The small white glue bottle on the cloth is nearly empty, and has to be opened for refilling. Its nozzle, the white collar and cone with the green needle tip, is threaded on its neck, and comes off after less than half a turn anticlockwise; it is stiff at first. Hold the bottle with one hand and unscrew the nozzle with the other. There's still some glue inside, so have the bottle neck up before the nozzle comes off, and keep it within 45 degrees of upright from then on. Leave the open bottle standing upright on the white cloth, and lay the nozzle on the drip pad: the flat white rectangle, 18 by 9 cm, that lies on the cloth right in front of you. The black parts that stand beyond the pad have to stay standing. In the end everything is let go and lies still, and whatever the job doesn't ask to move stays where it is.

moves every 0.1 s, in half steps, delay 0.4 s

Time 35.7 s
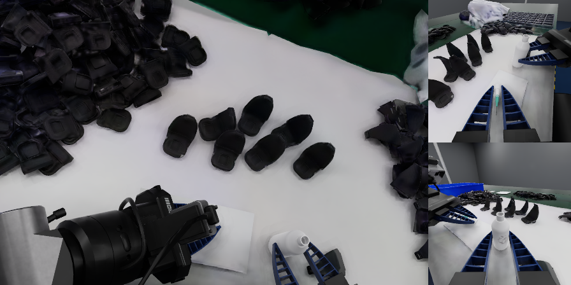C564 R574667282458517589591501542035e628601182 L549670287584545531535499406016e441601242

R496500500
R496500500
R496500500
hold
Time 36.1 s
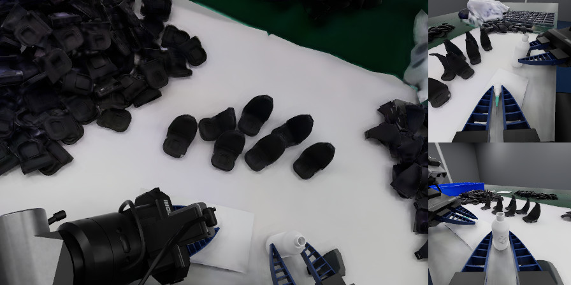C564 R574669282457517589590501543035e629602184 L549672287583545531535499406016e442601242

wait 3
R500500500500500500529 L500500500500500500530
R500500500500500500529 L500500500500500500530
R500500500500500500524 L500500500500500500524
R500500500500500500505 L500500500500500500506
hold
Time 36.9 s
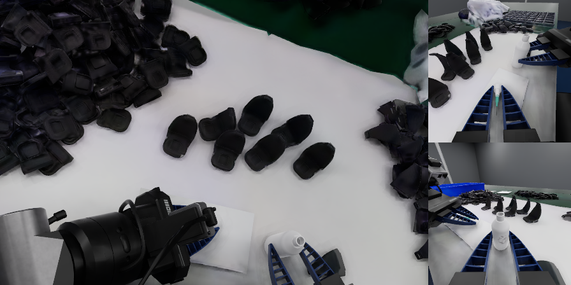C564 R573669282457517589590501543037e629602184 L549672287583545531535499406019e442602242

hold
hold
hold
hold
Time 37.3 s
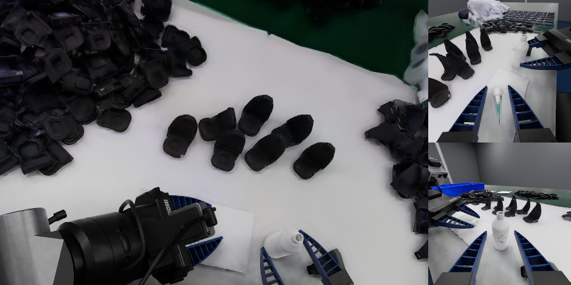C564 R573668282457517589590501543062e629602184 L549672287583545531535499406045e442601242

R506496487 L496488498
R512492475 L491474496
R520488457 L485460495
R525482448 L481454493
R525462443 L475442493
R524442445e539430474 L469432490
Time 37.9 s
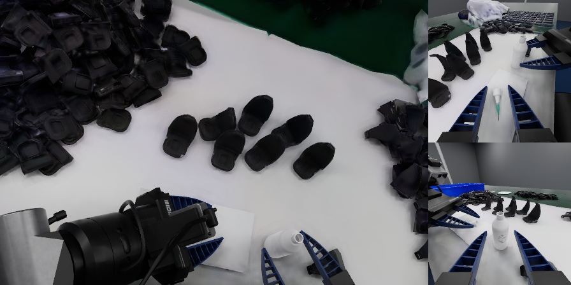C564 R574668281457516589590501543062e629601183 L549670287584545531535500406045e441600242

R519440454e538432480 L471438491
R513446462 L475446493
R508470479 L486472498
R503492493 L496492500
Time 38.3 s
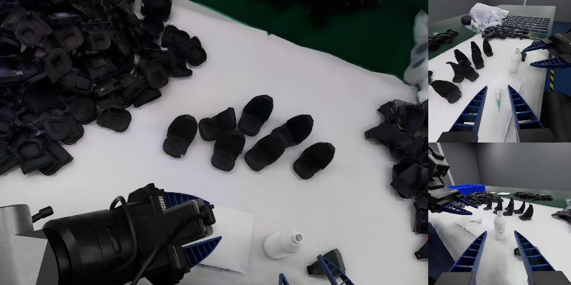C564 R579661271458516589590501543062e633593179 L545659285584545531535500406045e435594240

hold
hold
hold
hold
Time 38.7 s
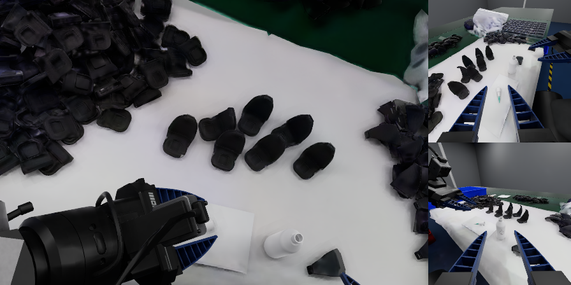C564 R581653265457516589590501543062e638584176 L541651284584545531535500406045e430586238

hold
hold
hold
hold
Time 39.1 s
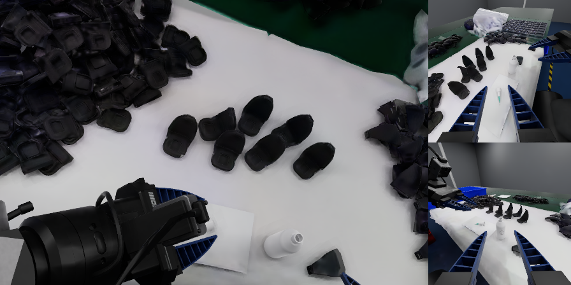C564 R581653265457516589590501543062e638583176 L541651284584545531535500406045e430586238

hold
hold
hold
hold
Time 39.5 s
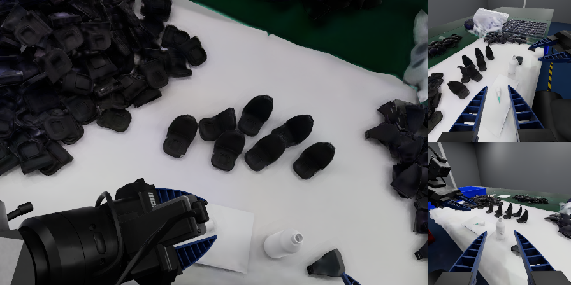C564 R581653265457516589590501543062e638583176 L541651284584545531535500406045e430586238

hold
hold
hold
hold
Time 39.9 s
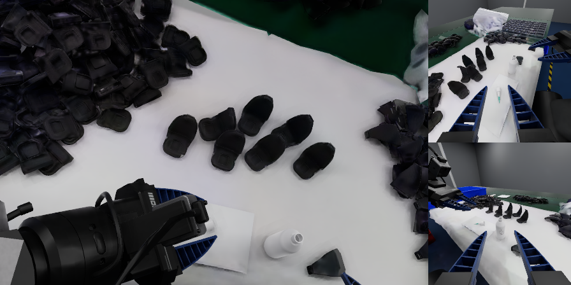C564 R581653265457517589590501543062e638583176 L541651284584545531535499406045e430586238

done
